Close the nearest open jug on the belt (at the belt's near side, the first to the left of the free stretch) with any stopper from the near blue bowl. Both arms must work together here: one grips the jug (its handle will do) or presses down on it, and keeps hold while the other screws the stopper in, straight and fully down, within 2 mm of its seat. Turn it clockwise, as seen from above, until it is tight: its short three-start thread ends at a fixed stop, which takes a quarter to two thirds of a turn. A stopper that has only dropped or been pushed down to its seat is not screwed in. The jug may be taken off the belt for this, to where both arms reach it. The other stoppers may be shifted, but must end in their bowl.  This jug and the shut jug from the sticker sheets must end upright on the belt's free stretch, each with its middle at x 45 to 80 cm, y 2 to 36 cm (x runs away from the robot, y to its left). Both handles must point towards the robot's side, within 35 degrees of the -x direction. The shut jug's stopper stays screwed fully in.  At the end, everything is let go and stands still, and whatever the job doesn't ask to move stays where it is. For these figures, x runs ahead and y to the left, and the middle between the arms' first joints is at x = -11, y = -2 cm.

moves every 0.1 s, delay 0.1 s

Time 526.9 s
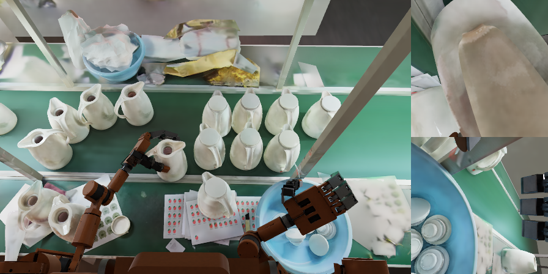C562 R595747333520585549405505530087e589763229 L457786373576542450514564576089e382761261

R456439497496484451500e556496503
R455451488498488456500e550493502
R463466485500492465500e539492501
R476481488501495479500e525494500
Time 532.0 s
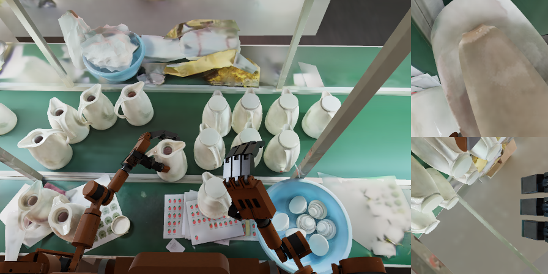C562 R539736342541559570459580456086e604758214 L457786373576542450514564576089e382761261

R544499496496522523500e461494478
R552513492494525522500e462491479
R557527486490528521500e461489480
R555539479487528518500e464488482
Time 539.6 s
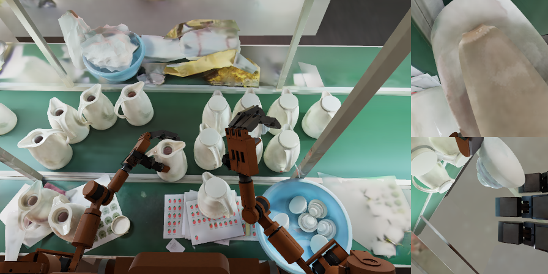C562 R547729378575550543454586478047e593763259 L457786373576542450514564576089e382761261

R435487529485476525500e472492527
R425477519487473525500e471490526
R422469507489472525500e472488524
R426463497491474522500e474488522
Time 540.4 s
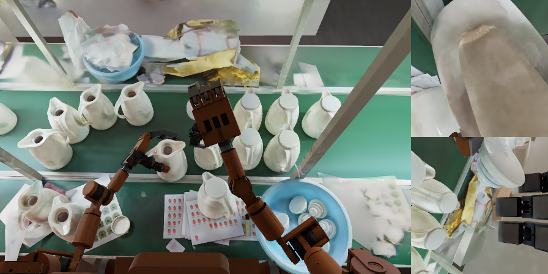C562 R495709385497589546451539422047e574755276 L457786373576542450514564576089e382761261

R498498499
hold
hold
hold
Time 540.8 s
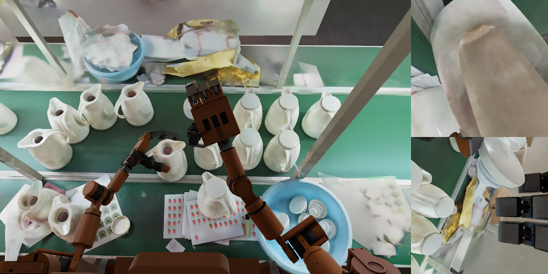C562 R494707385494589546451537421047e573755277 L457786373576542450514564576089e382761261

R496506502498498500500e500499502
R485522505493494500500e499498504
R472542507487488500500e497496506
R462557506481482502500e496495509
R459564501477479505500e495493510
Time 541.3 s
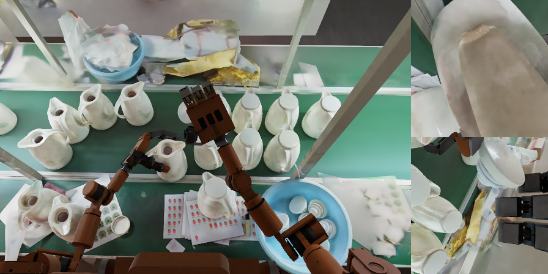C562 R486721387489594531462525411047e573754279 L457786373576542450514564576089e382761261

R460563493475478508500e495492512
R465554487474478511500e494492511
R472543483476480512500e494491511
R480529483478483513500e495492510
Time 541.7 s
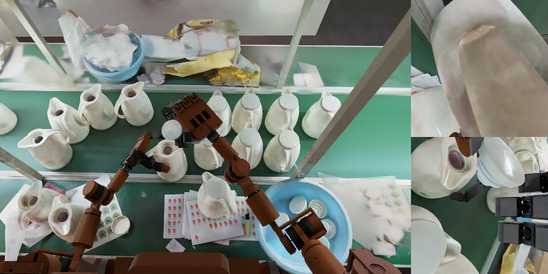C562 R470746384473596489492487401048e571751284 L457786373576542450514564576089e382761261

R487517484481487513500e495493508
R493508489487491511500e497495506
R497504494492495507500e498497504
R499500497497498503500e499499502
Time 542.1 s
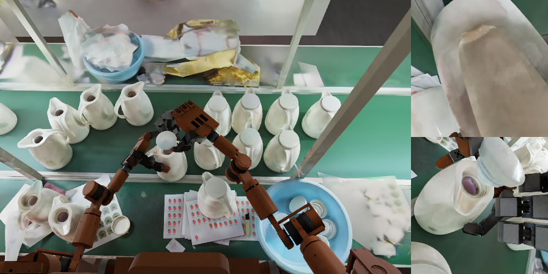C562 R465754378461584462513464408048e569748287 L457786373576542450514564576089e382761261

hold
hold
hold
hold
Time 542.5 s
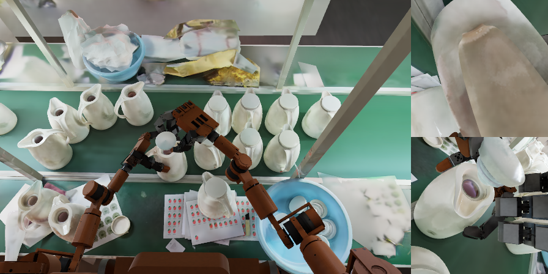C562 R465753378460583460514463408048e568748288 L457786373576542450514564576089e382761261

R498507500499500500500e497499500
R496519500497499499500e492498499
R496521499496499499500e492498499
R498510499e497499499
R499502499
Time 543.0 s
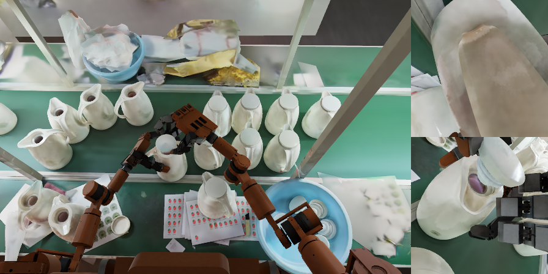C562 R464759378462582457515460410047e566747288 L457786373576542450514564576089e382761261

hold
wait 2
R500507500e497500498
R500520499e493500495
R499521498e492500495
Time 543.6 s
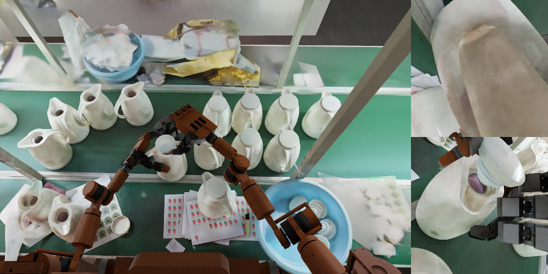C562 R463760378461582457516460410047e566747287 L457786373576542450514564576089e382761261

R500512498e496500497
R501512498e497501497
R500505499
R500515495e499502496
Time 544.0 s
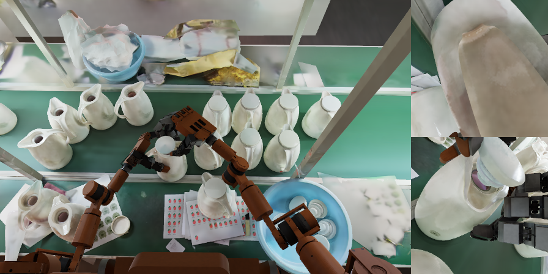C562 R463762378460582458516461409047e564746287 L457786373576542450514564576089e382761261

R499506498
R500513495e500502496
R500503498
R500502499
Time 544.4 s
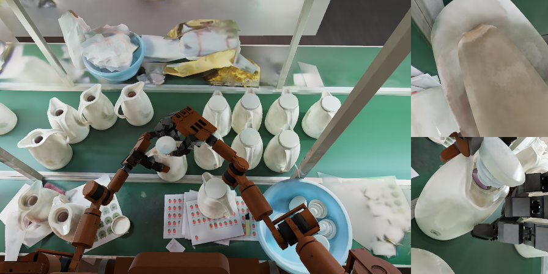C562 R463763378460581458516461409048e564746287 L457786373576542450514564576089e382761261

R500502499
R501503498500500499540
R502503497500500499540
R502500498502498497515
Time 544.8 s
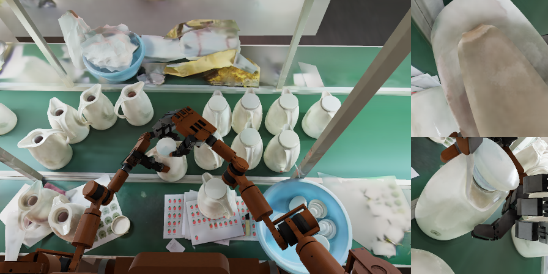C562 R463763377461582458516461409081e564746287 L457786373576542450514564576089e382761261

R502499499503496494500
R503497499506494490500
R503493500508492487500
R503493501509491486500
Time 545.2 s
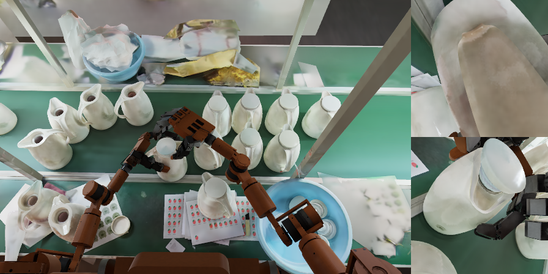C562 R464764376473587459518463409089e568745290 L457786373576542450514564576089e382761261

R503493503511492486500
R502494503512493487500
R501495503513493488500e507485519
R500497503512493491500
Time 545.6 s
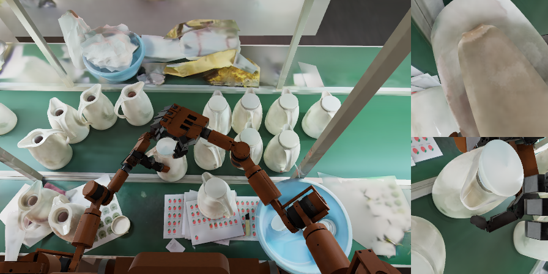C562 R465761377495596472522474406089e573740299 L457786373576542450514564576089e382761261

R500498503510494494500
R499498501508495495500
R499499501508495495500
R498499502509495496500
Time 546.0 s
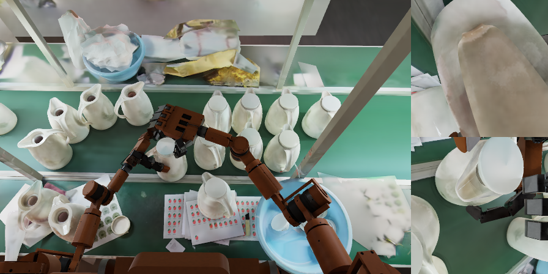C562 R465760378507599486528485405089e573736304 L457786373576542450514564576089e382761261

R498500502508495497500
R498500501506496497500
R499501501504497499500
R499501501502497502500
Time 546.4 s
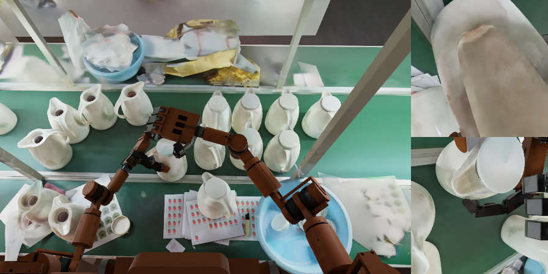C562 R464761379513599498534494406089e572734305 L457786373576542450514564576089e382761261

R499501501501496503500
R499501501502497502500
hold
hold
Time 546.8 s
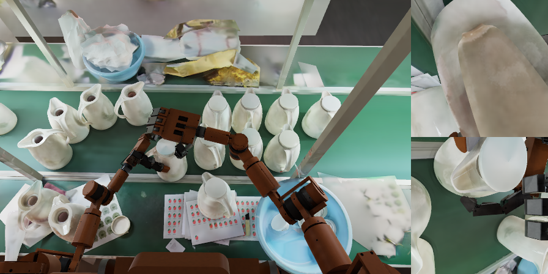C562 R464762379510599501538497407089e570734304 L457786373576542450514564576089e382761261

hold
hold
R499501500500499500491
R498501499499498501491
R498500499499498501481
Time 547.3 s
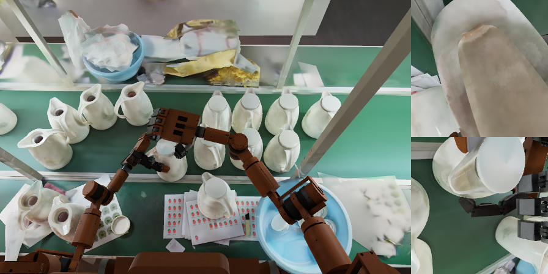C562 R464762379510600501539497408079e569733305 L457786373576542450514564576089e382761261

R497501500500498501481
R498501500500498500492
R499499499500499500486
hold
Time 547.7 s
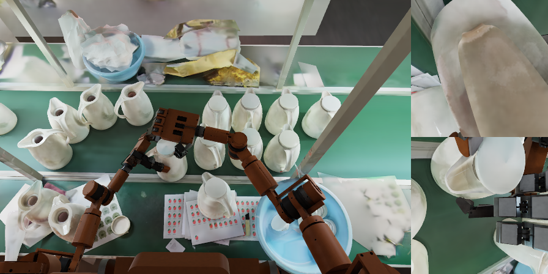C562 R463762379509600501541497409048e567732305 L458786372576542450515564576089e382761261

hold
hold
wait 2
R500500499500503500500
R500501498500507500500
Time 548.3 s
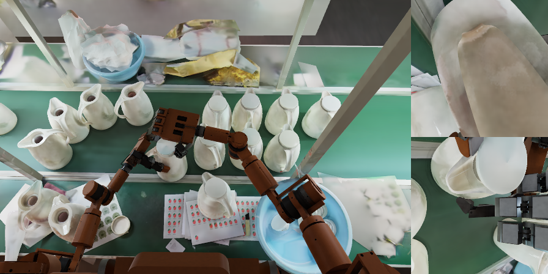C562 R463761379509600502541498409048e568733305 L457786373576542450514564576089e382761261

R501501499500512499500
R502501498500515499500
R502502499501511499500
R502502499501510499500
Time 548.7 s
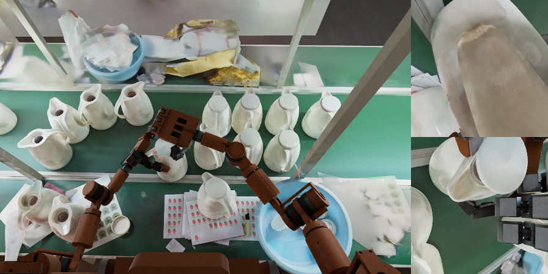C562 R462760377509600500525497403047e573739301 L457786373576542450514564576089e382761261

R501501498500511499500
R501501499501511499500
R502501501502507499500
R502500501502507498500
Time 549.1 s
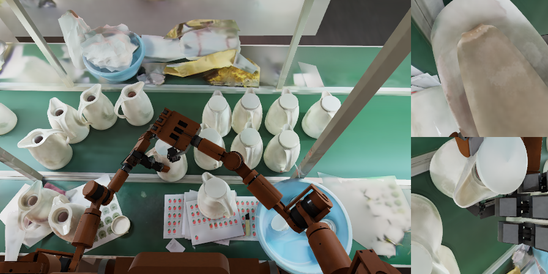C562 R462761377509600498511497401047e576742298 L457786373576542450514564576089e382761261

R500500498500509499500e486512481
R502501502502511498500e472519466
R501500500501508499500
R501501499501508498500
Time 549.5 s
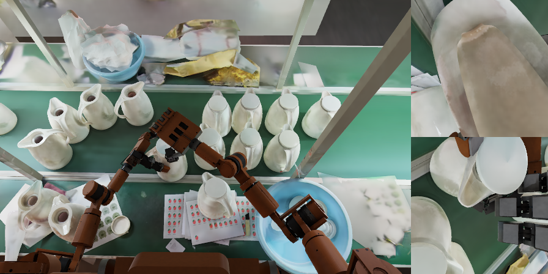C562 R463761376510599497498497400047e571746290 L457786373576542450514564576089e382761261

R499500498500510499500
R500501498500511499500
R499501497500507500500
R498500497500506500500
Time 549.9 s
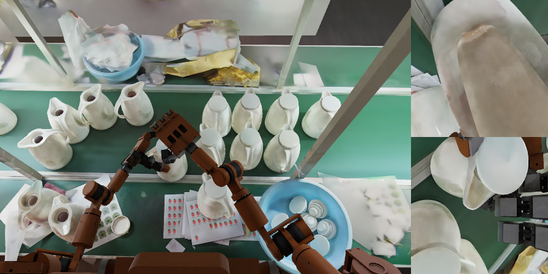C562 R462761375511599496485497401047e558749277 L457786373576542450514564576089e382761261

R499500498500508499500e480498479
R500500499500505499500e489499489
hold
hold
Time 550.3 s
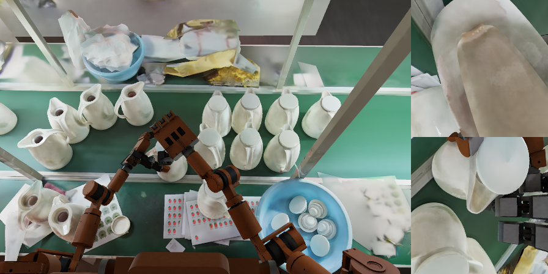C562 R462761374511599495478498403047e552749271 L457786373576542450514564576089e382761261

hold
R501498500497498499540
R502496500495495498540
R503493500492492497515
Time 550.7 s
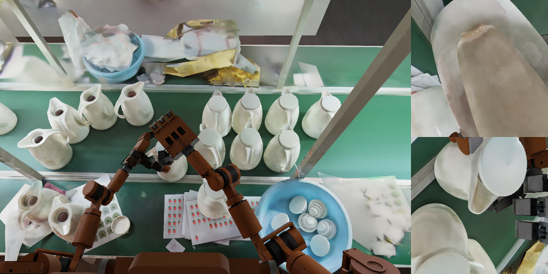C562 R462761374513599492480495402081e553748274 L457786373576542450514564576089e382761261

R503491500490489496500
R503491501492487496500e529483552
R503492503494485497500e534480553
R506497507499484499500
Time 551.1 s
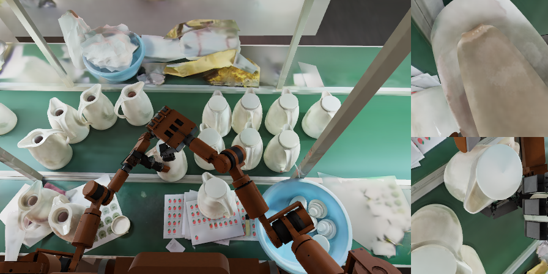C562 R463757374519597483496483401089e559742289 L457786373576542450514564576089e382761261

R503497506501485502500
R500499501500491502500
R500500501500494503500
R500502502502493503500
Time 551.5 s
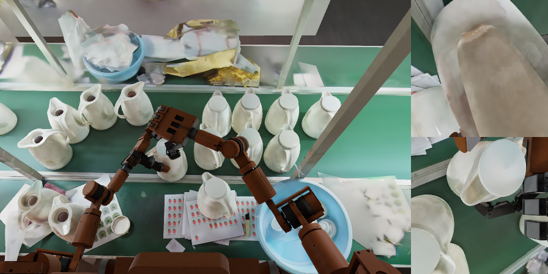C562 R464758376522597487514484402089e566738299 L457786373576542450514564576089e382761261

R499502501502493504500
R499502501501494504500
R499501500500496503500
R499501500501497502500
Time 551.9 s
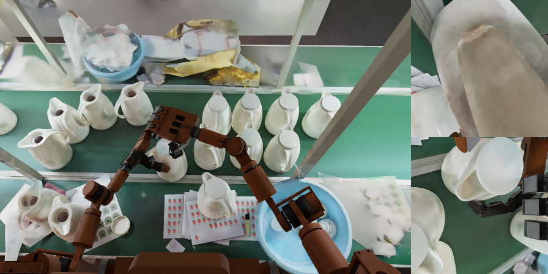C562 R464759377518598492523488403089e566737299 L457786373576542450514564576089e382761261

R499501501502497502500
R499501501501496503500
R499501501501496503500
R499501501501496503500
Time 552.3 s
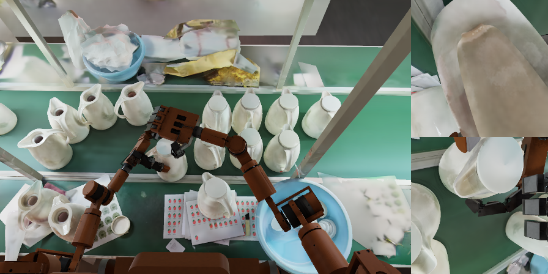C562 R465759378516599496528492404089e566737299 L457786373576542450514564576089e382761261

R499501501501496503500
R499502501501496502500
R498501500502497502500
R499501501502497503500
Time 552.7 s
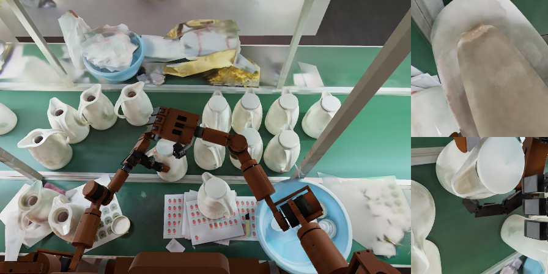C562 R464760378513599499534495406089e564736300 L457786373576542450514564576089e382761261

R499501501501496503500e501496504
R498500500501497503500e501496505
hold
hold
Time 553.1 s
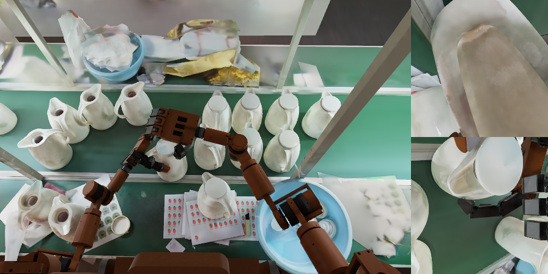C562 R463761378509600501538498408089e564735300 L457786373576542450514564576089e382761261

hold
hold
R501501501500499500491
R501502502499499500491
R500502502499499500481
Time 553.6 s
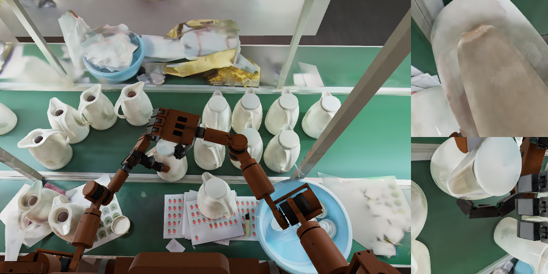C562 R463761378509600501539498408079e564734301 L457786373576542450514564576089e382761261

R500501501500499500481
R500502501500499499493
R500502502500499499487
R501502502
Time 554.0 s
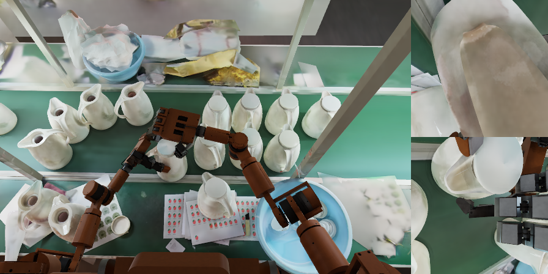C562 R464762379509600500540497408049e563733302 L458786372576542450515564576089e382761261

R501501502500499500500
R500501501
hold
hold
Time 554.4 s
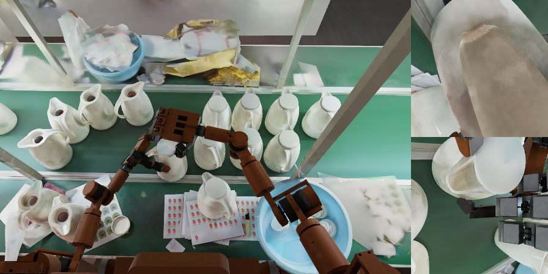C562 R464762379509600500541496409048e563732302 L458786372576542450515564575089e382761261

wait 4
R501501500501503500500
R501500500501507500500
R500501498500511499500
R501501498500514499500
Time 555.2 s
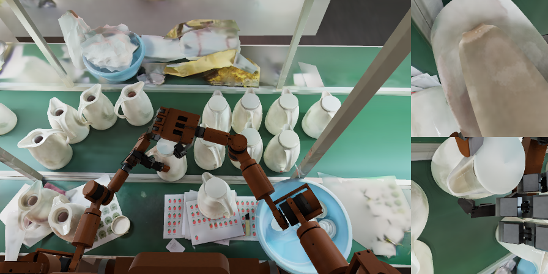C562 R463761379509600500535497406048e564736300 L457786373576542450514564576089e382761261

R502502498501511499500
R502503499500510499500
R501502499500511499500
R501502498501511499500
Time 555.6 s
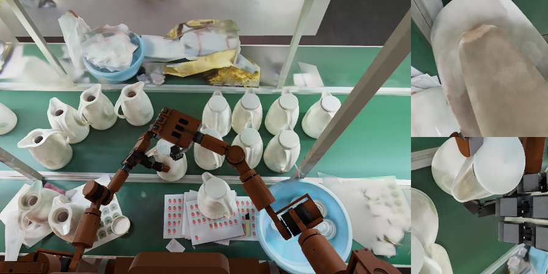C562 R463761378509600498518496402048e567743293 L457786373576542450514564576089e382761261

R501502499501507499500e510505499
R501502500501506499500e510503501
R502501500501509499500
R501501499501511498500
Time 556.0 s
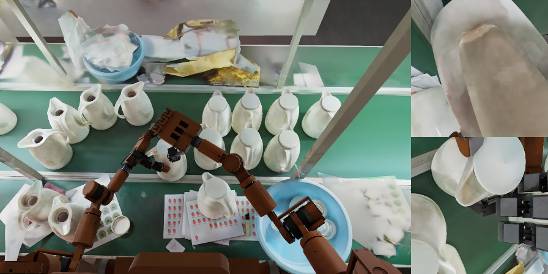C562 R463761377509600497506496400048e569746290 L457786373576542450514564576089e382761261

R501502500501507498500
R502503501501507498500e486505483
R500502498500510499500
R500501499501511498500
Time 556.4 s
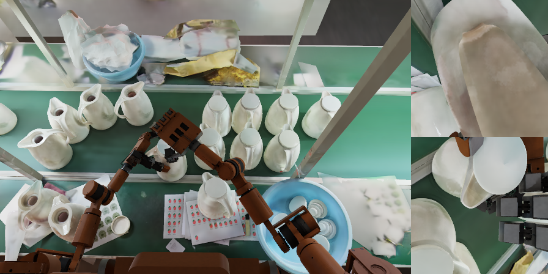C562 R463761376509599495492496400048e564749283 L457786373576542450514564576089e382761261

R499501498500507499500
R500502498500506499500
R499502498500508499500e482498481
R500502499500505499500e490498490
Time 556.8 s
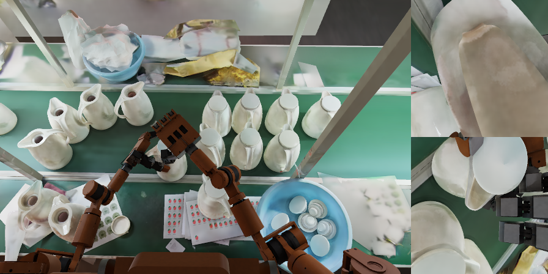C562 R463761376510599495480497402048e553749272 L457786373576542450514564576089e382761261

hold
hold
hold
hold
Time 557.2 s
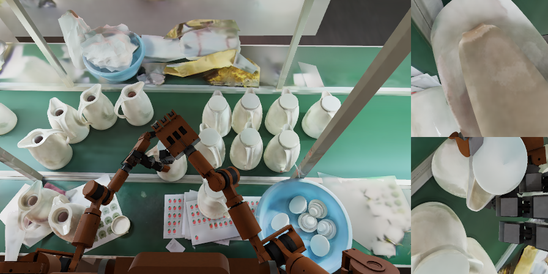C562 R463761375510599495477497403048e551748270 L457786373576542450514564576089e382761261

hold
R501499500497498499540
R501496499495495498540
R501493499492491497514
R502491500490489496500
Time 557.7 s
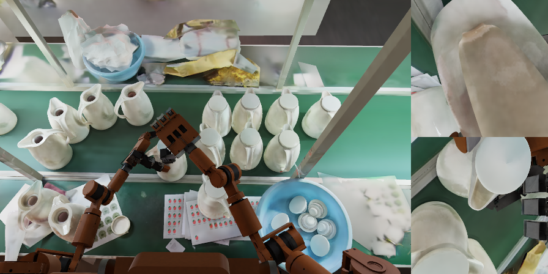C562 R464761375513599490482492402088e552747274 L457786373576542450514564576089e382761261

R503491501492487496500e526485551
R503492501494485497500e533483554
R506497506498484498500
R502499506500484501500
